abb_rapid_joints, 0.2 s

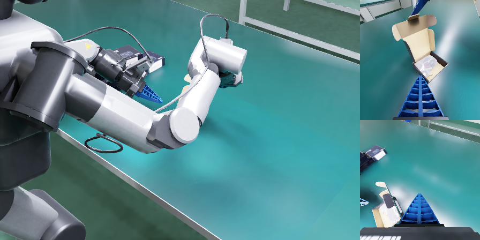R joints -46 -36 8 -80 130 -70 74, 589 -190 146, 57 36 -74, 53 -85 0, 0. L joints -34 28 -29 -90 -114 -46 -54, 471 -20 76, 41 -74 -54, -87 -49 0, 0. Camera -356 -857 878, 60 53 -60, 67 -75 0
T_ROB_R: MoveAbsJ [-46.1,-36.4,8.4,-79.8,129.6,-69.6,74.3], vmax, fine, tool0;
T_ROB_R: g_MoveTo 0.0;
T_ROB_L: MoveAbsJ [-33.6,28.2,-28.9,-89.6,-113.5,-46.3,-53.8], vmax, fine, tool0;
T_ROB_L: g_MoveTo 0.0;

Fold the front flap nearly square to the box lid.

T_ROB_R: MoveAbsJ [-45.5,-34.5,10.1,-79.6,132.0,-68.0,75.7], vmax, fine, tool0;
T_ROB_L: MoveAbsJ [-28.4,29.1,-29.1,-94.9,-116.2,-44.4,-55.3], vmax, fine, tool0;
